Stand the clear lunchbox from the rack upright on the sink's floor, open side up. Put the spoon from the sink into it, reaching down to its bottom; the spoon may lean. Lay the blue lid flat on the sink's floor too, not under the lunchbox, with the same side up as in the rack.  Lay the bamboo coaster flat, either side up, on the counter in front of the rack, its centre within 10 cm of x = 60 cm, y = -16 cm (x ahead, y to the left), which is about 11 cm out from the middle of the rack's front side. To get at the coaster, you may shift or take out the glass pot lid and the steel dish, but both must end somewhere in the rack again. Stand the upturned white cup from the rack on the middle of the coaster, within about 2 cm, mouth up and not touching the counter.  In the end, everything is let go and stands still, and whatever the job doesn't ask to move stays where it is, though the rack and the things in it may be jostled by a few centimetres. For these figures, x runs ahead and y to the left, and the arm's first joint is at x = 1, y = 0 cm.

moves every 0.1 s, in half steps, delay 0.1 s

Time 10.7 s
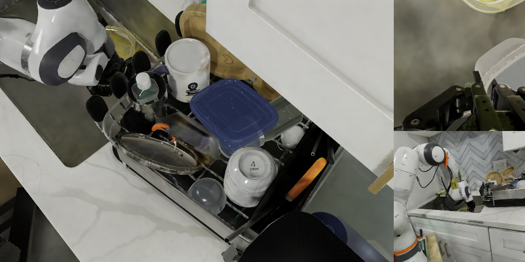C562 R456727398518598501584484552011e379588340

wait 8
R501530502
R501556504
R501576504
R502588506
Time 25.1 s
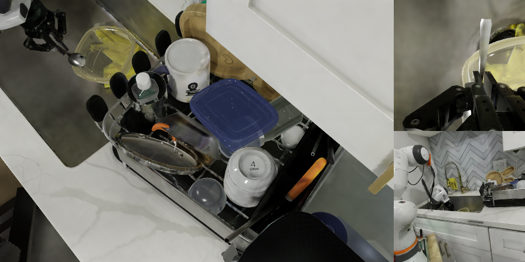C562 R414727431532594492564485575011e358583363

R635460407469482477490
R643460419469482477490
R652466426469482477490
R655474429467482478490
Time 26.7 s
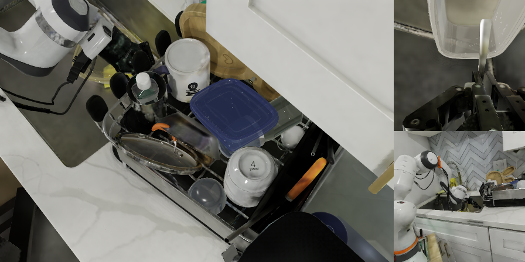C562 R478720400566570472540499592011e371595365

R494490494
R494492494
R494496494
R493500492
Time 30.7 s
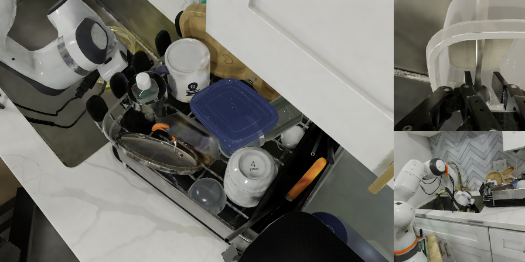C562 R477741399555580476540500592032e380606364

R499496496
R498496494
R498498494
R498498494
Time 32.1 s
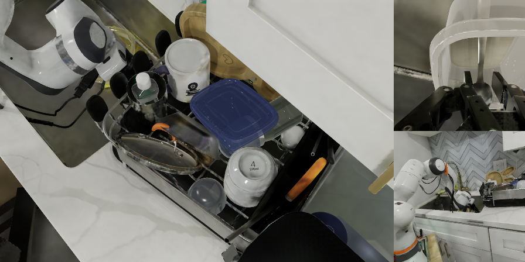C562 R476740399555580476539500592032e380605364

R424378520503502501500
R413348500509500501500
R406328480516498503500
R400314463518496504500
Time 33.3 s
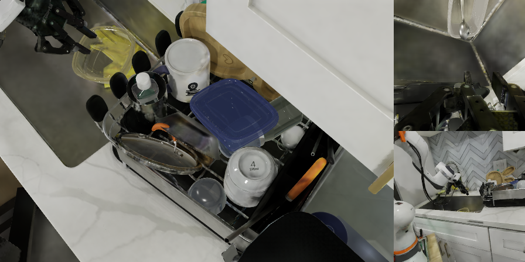C562 R447668391557582503532474591032e333563323

R507362349535482496500
R518368345537480496500
R523372348539480495500
R538388360539478495500
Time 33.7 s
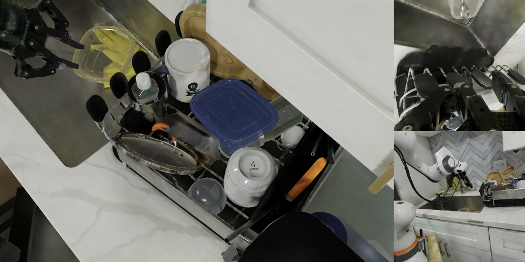C562 R449651370557580517527462588032e319564303

R552406368535478498500
R581436381534480499500
R613454391529482498500
R648480402527484497500
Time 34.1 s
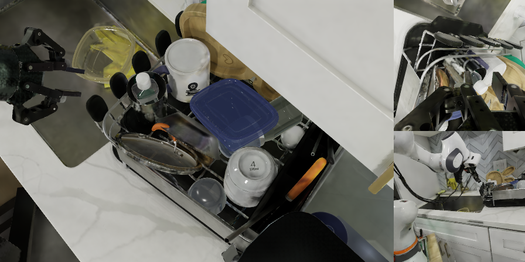C562 R456638347556573539519443580032e316575278

R672498409522486497500
R689508409520486495500
R696508407520488495500
R693506410519488493500
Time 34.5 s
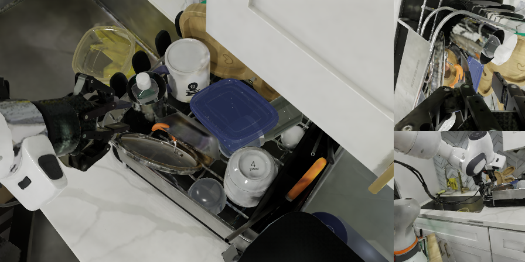C562 R477643334553567551515433572032e333584267

R687502412519490493500
R656506450514492493500
R500500500500500500500
R500500500500500500500
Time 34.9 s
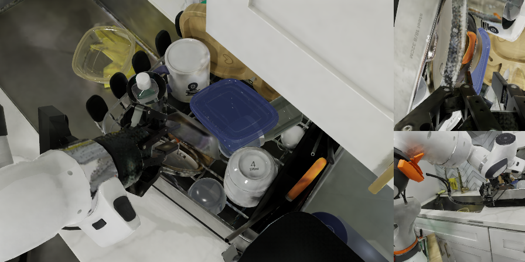C562 R492647330552563558513427567032e347593262

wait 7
R504484492
R508468487
R526466476499500498500
R543464464501498497500
R566468452502498495500
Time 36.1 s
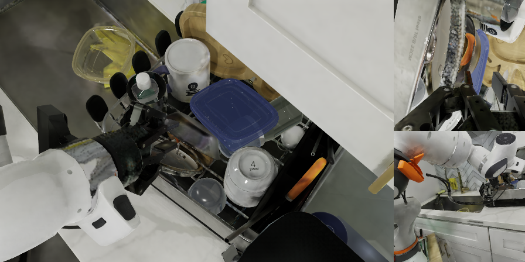C562 R492647330551563559513427567032e348593262

R584470443503498490500
R589480452501498489500
R584488462501498489500
R575496478499498490500
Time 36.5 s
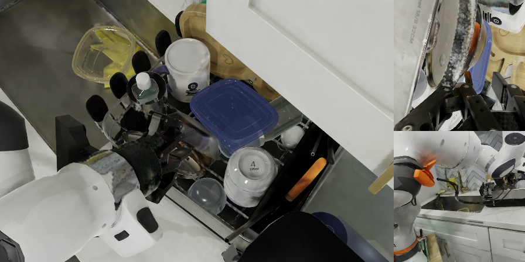C562 R498649328550562561513425565032e353597261

R566502490497498491500
R550496491495498491500
R534492495495498493500
R523486494495498493500
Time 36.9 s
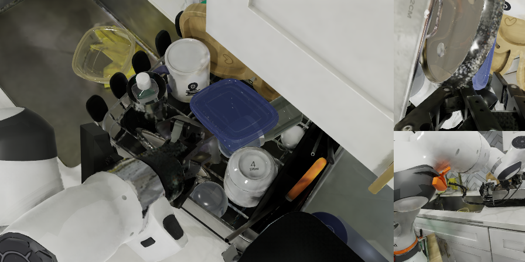C562 R505651327551561561512425565032e359601262

R518484492495498493500
R516484490495498493500
R516484490495498493500
R516484490495498493500
R516484490495498493500
R516484490495498493500
R516484490495498493500
R516484490495498493500
R516484490495498493500
R516484490495498493500
R514474485485496494500
R512466479475494494500
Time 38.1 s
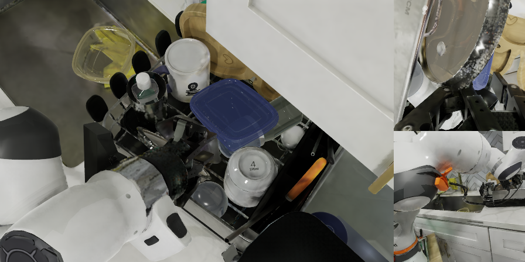C562 R506651327551561561512425565032e360601262

R516462484464492493500
R518460485456492494500
R525462493451494494500
R532464500447494495500
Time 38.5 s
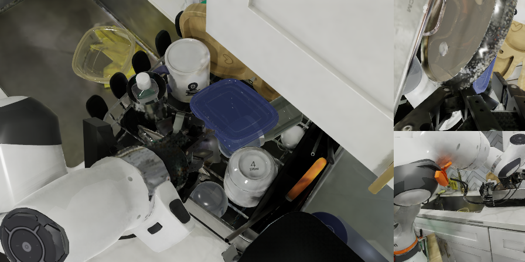C562 R506651329549566557507432573032e361598265

R531464491458498495500
R526462485471502495500
R520460478482504496500
R516460473488504496500
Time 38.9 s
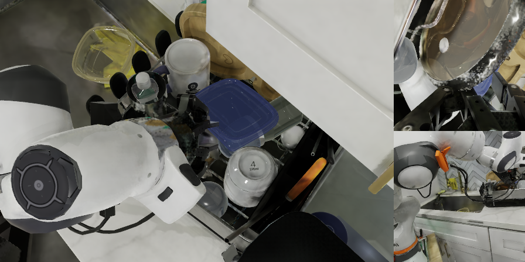C562 R507652332547574548504444583032e363592272

R518460473490504497500
R518460473490504497500
R519460474492504496500
R516466478492504496500
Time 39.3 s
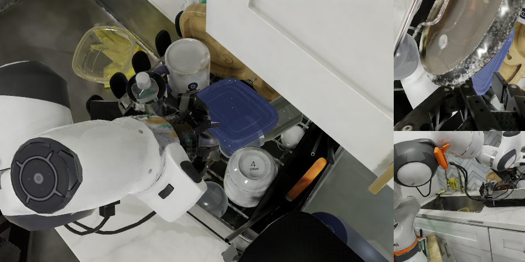C562 R508651331547575546504446584032e363591273

R510478486495504498500
R504492492
hold
R498506501
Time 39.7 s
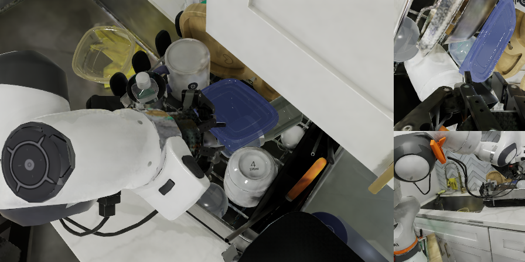C562 R510646328550576542505449586032e363589276

R499506503
R499504503
R499502504
R500502506
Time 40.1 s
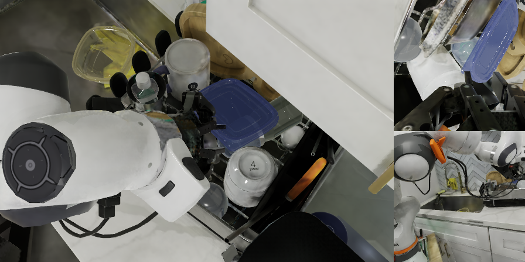C562 R510647328549576542505450586032e363589276

R500500506
R500500506
R499500504
hold
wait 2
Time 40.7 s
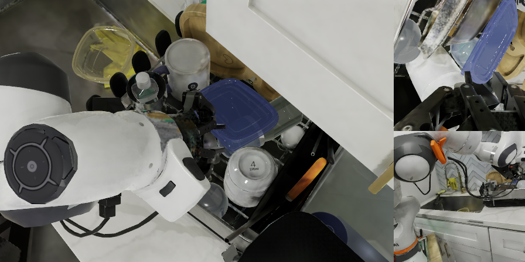C562 R510647328549576542505449586032e363589276

R499496503
R499496503
R499496503
hold
hold
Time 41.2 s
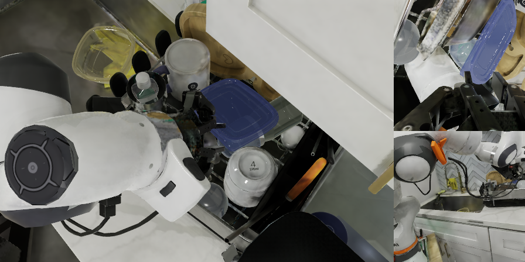C562 R510647329549576543505449586032e363589276

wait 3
R499512504509504507500
R501524510516506516500
R501536515521510523500
R504544518521510529500
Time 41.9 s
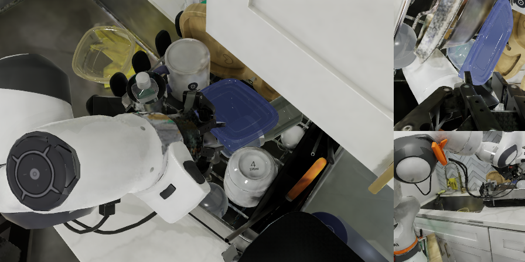C562 R509647329549575545507446584032e363590275

R512546521515508524500
R521542523510506518500
R525538523504504511500
R527536522501502508500
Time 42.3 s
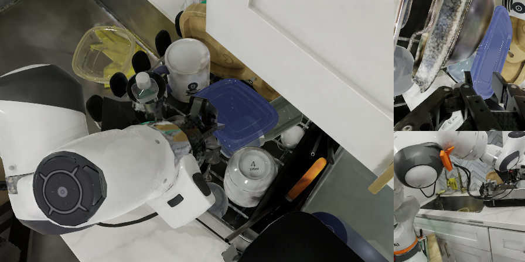C562 R509654333543575550515439578032e367593274

R527532518500502506500
R528528514
R523520507
R520516502
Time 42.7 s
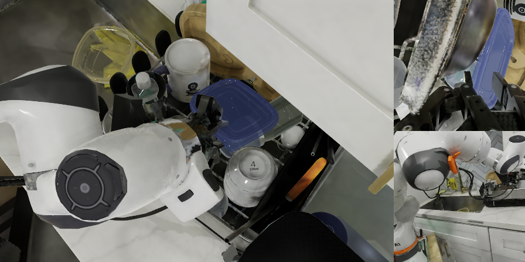C562 R511658336541575552516438577032e370596275

R516512497
R513510495
R513510495497504503500
R513510495497504503500
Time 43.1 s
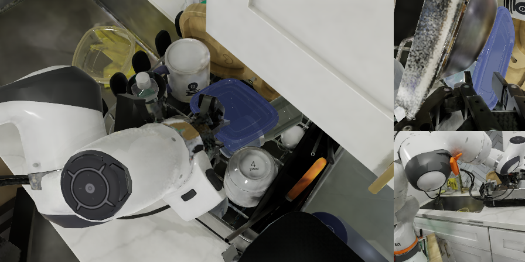C562 R512659337541575552517438577032e371596276

R511510496
R508506497
R505502496
R501500496
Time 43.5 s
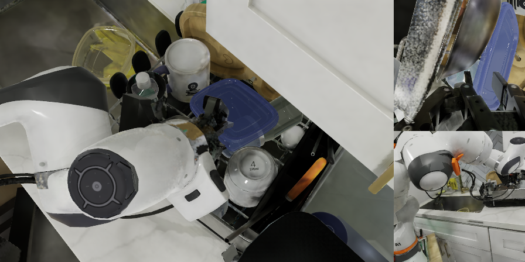C562 R513660336541576551519438577032e373597276

R499498496
hold
hold
hold
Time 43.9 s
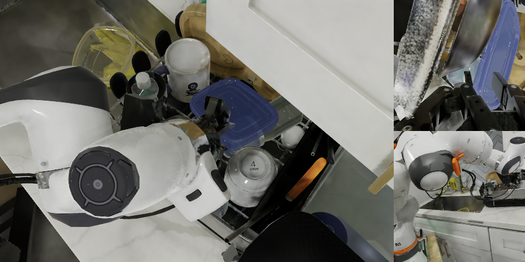C562 R514660336541576550519439577032e373597277

hold
R498498501500498500468
R498498501500500500468
R498498501500500500472
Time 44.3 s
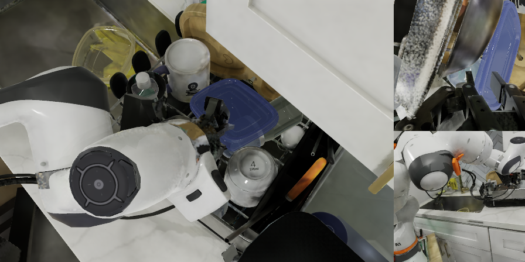C562 R513660336541576550519439577028e373597277

R498498501500500500482
R498500501500500500483
R498500501500500500483
R498500501500500500483
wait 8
R497480499513500500490
R499458498525500500490
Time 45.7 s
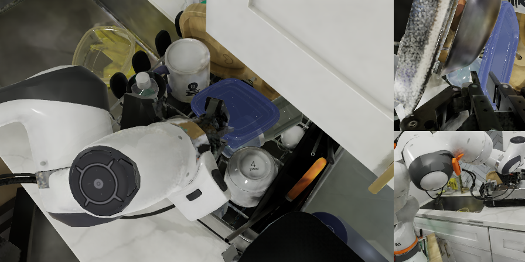C562 R514660336541576550519439577017e373597277

R499440496539500501490
R498428494547500501485
R490416491547498501486
R480404492548498498486
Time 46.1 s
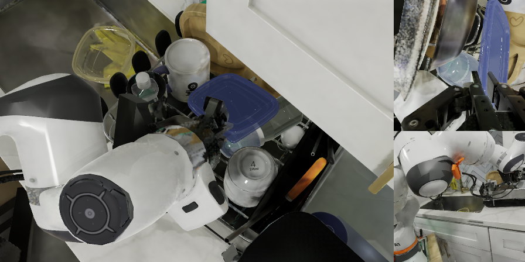C562 R513652335541569559521429568014e370600271

R470392492546496497486
R459386493544496498490
R451388494541496496490
R447390493541496496490
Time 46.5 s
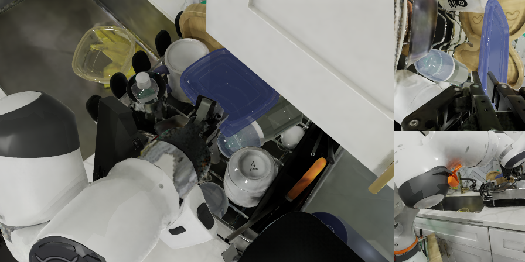C562 R509637332542556571522417552014e365603264

R460426499530496496490
R472458505520496497490
R486486513512496498490
R493498517510496499490
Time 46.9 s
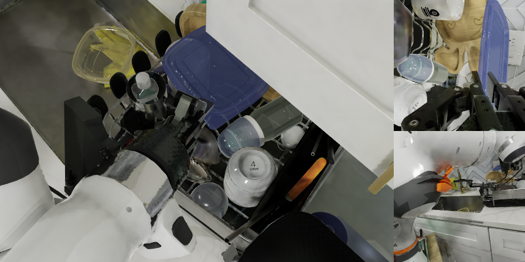C562 R504625329542547577521412542014e359604260

R497498516508496499490
R498496513508496499490
R501496510506498498490
R502498506
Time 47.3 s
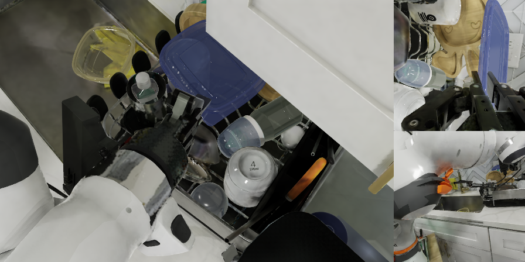C562 R503625331541545579521411540014e359604259

R503500503
hold
R504502499
R504502499
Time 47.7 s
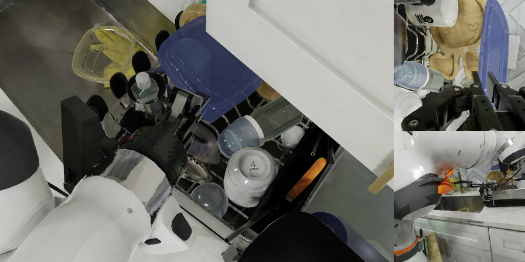C562 R503625332541544580520410539014e359604259

R504502499
R504502499
R504502499
R504502499
R504502499
R504502499
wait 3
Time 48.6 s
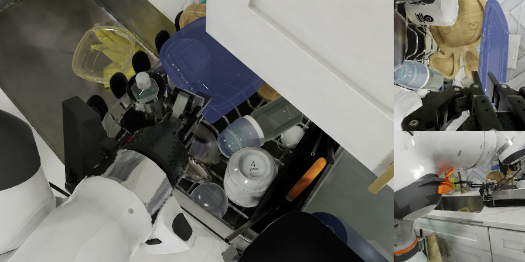C562 R503625332541544580520410539014e359604259

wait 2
R456498526496490501490
R411496554495480504490
R368492577491472505490
R339490585490466508490
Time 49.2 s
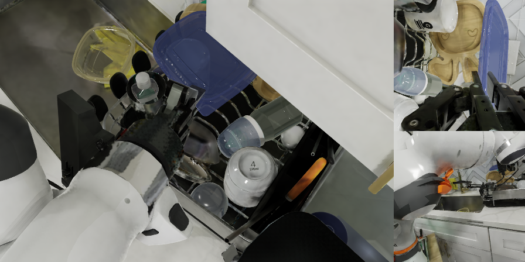C562 R499625336538544582518410540014e358604259

R328492583488466508490
R325498580487466511490
R325500582487468511490
R327502581487468511490
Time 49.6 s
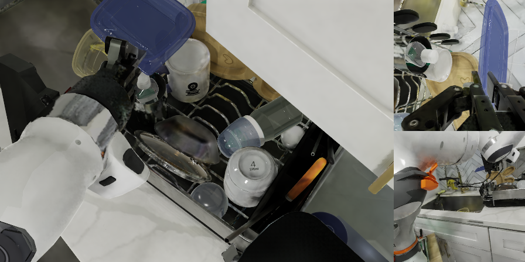C562 R477622350522547585513412545014e350601257

R332508584487468511490
R337514584487468511490
R344530586485468512490
R351542590485468512490
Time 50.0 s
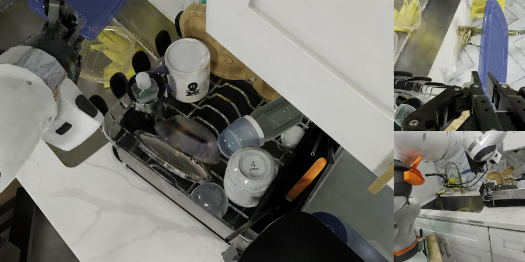C562 R455622364506551586507414551014e343598256

R363564592485468512490
R370580596487468511490
R381598603487468511490
R389608608488466508490
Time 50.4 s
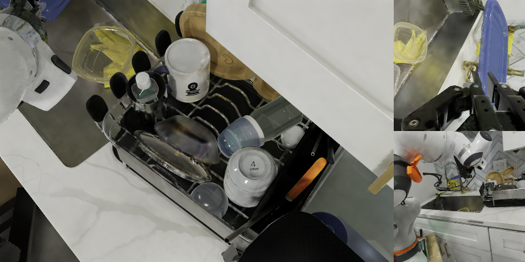C562 R436631379490556582502417556014e344596258

R401616613489466506490
R408620614489466506490
R411620616489468506490
R410620614489468506490
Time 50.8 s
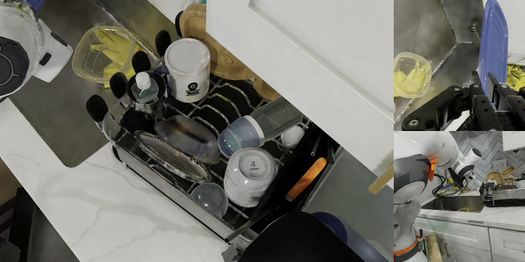C562 R420648396473559576495420560014e354596263

R412618613489468504490
R412620611491468503490
R419620609491468503490
R422622605491470503490
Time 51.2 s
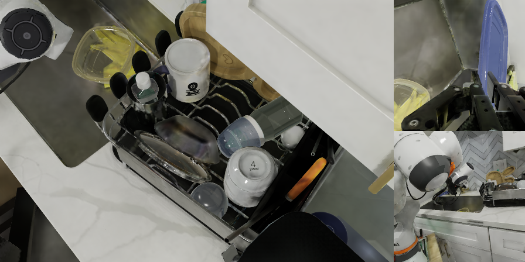C562 R406666414459560568488422562014e369595274

R437624598492474503490
R450626594492478503490
R464632585494482500490
R473634579496484499490
